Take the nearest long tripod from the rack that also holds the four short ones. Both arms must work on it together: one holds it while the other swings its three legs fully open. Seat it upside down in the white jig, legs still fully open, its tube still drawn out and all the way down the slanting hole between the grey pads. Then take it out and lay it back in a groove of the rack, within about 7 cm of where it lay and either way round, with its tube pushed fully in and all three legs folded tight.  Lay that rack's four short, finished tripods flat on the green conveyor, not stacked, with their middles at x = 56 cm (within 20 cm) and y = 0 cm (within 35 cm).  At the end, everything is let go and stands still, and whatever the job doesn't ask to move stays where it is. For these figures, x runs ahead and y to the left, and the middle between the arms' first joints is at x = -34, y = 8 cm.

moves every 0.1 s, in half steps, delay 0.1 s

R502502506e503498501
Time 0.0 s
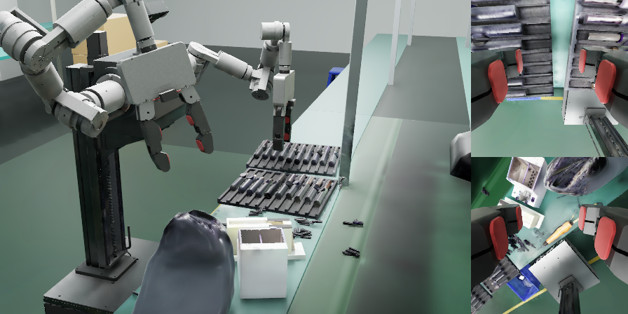C520 R461625596528596492413522455106e379552572 L543681789499600497464497407106e528618836

R509506520504500500500e505496502
R520516537507500502500e511492507
R528524558511500500500e519488510
R533532577513498501500e524486514
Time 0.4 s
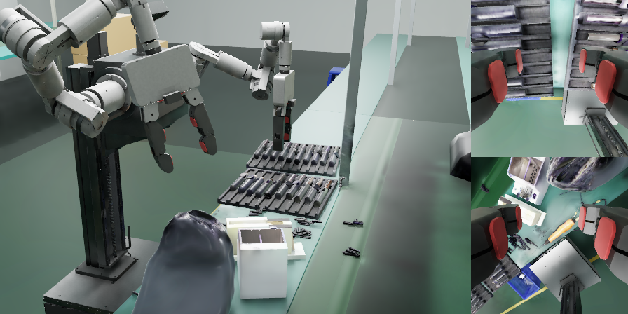C520 R463628601527596494413522456106e381550573 L543681789499600497464497407106e528618836

R535542594517500505500e535482519
R536552608519502506500e541478523
R535558617520504508500e545478528
R530564628522506509500e550480531
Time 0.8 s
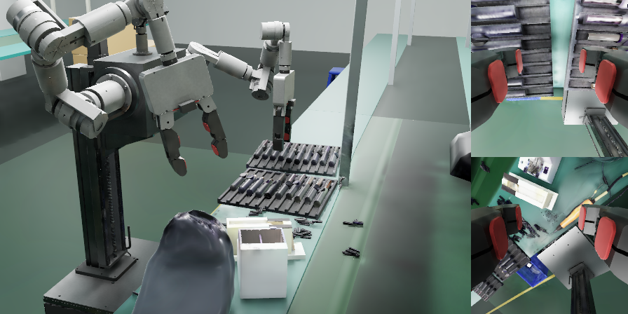C520 R470638621524597505412524459106e388547578 L543681789499600497464497407106e528618836

R524568636525508510500e552482532
R519572638528510511500e554484536
R514572637528514513500e557486539
R511572634526518514500e560488542
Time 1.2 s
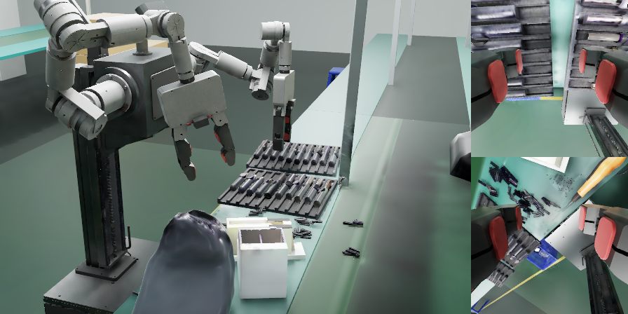C520 R475653649517596521408523470106e399543585 L543681789499600497464497407106e528618836

R510572631526520514500e560492546
R507570623526522514500e560494546
R508568614524526514500e558498549
R508564604523528515500e557502549
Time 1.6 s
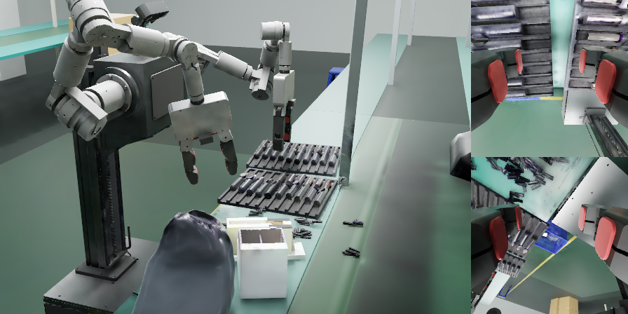C520 R476669675512592536402517488106e412542594 L543681789499600497464497407106e528618836

R510560590520528514500e554506548
R513556576517528511500e549508546
R515554565516528509500e544510545
R517550553514526510500e541510542
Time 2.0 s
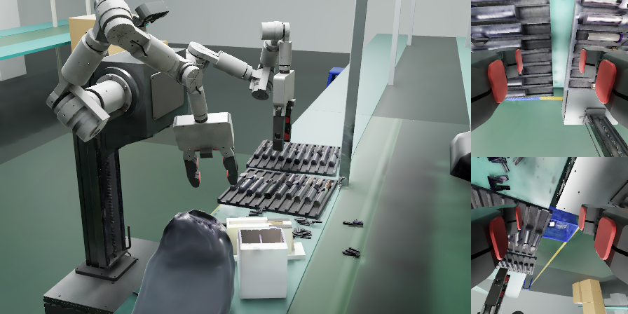C520 R477682692511588546401508510106e422543604 L543681789499600497464497407106e528618836

R520542542512526508500e536512540
R518536532508524505500e530510534
R521530522508518504500e524508530
R516524515507514502500e520508525
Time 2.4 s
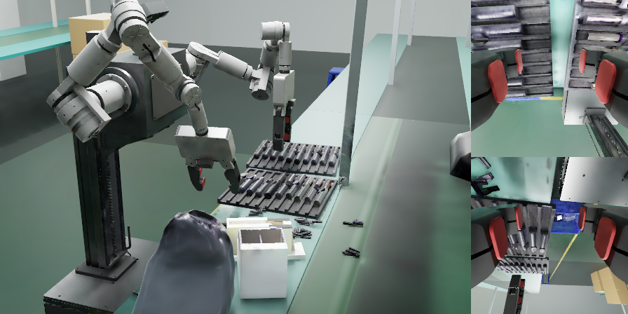C520 R479691700514585551404500527106e429545612 L543681789499600497464497407106e528618836

R515516512504512500500e513506517
R515504507502508499500e505504509
R510500503e503502503
R509496501
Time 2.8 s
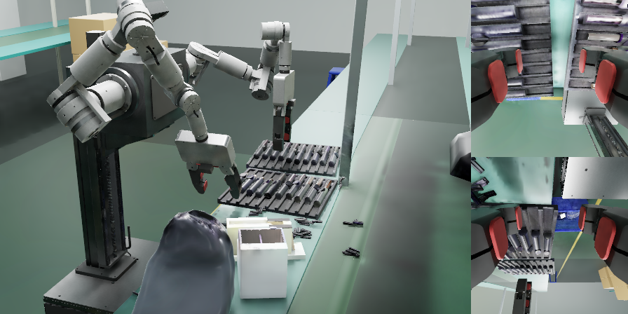C520 R480695702517584551406498533106e432546615 L543681789499600497464497407106e528618836

R507494502
R509494501
R509496501
R504498500
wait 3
L497500497500504500500e500500500
L488504492500516500500e501498497
L477508485501532502500e501498497
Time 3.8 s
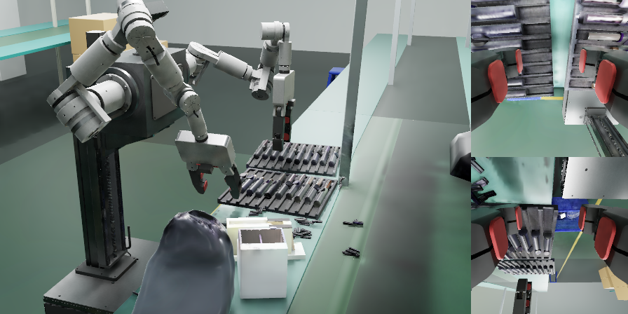C520 R480695702517584551406498533106e432546615 L543681789499600497463497407106e528618836

L464510477500548504500e502496495
L452512473498560507500e504496494
L438514472498570507500e504494492
L428516473498576507500e505494490
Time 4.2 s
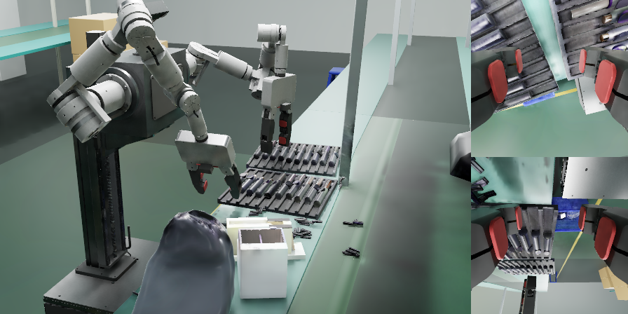C520 R480695702517584551406498533106e432546615 L534683785495600498430495429106e528618835

L421518476498580511500e505494490
L415518482499580513500e505494490
L412516492497578514500e503494490
L412514498495576515500e504496492
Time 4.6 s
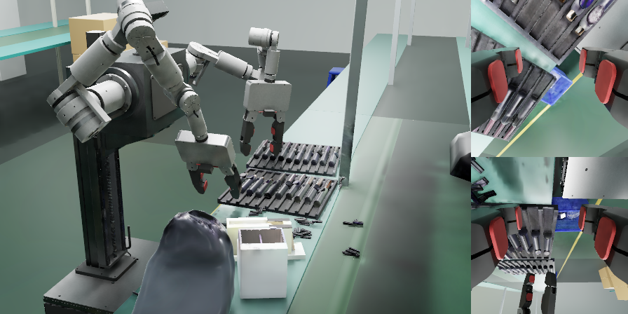C520 R480695702517584551406498533106e432546615 L517687780487599502403488479106e529616833

L416512503495570515500e504496492
L424510507497560514500e503494490
L438508510497550514500e504494492
L452504509497536510500e502498495
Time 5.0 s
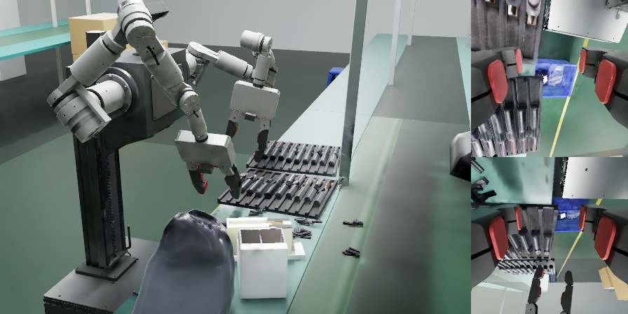C520 R480695702517584551406498533106e432546615 L503689781480598506405479523106e530615832

L472502506498520505500e500498496
L490500502499508503500e500504496
Le500510494
hold
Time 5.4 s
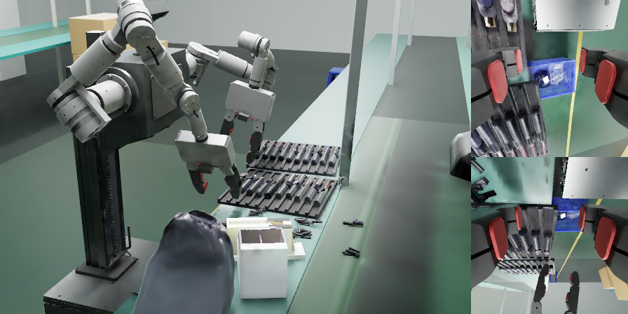C520 R480695702517584551406498533106e432546615 L496689782476597509412475540106e530614832

hold
hold
L499512498
L498524494
L497528492e501500502
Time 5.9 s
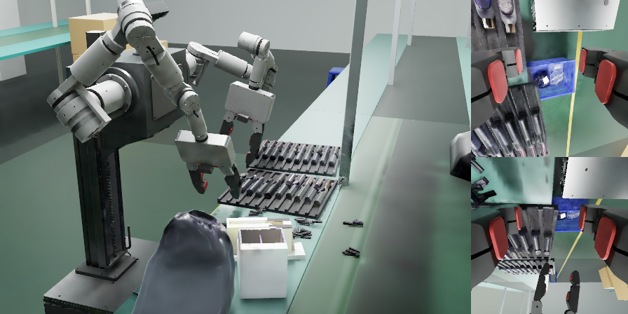C520 R480695702517584551406498533106e432546615 L495691782476597509412474540106e530615831

L499526492e500504500
L499524492e499508496
L497524491
L496522489
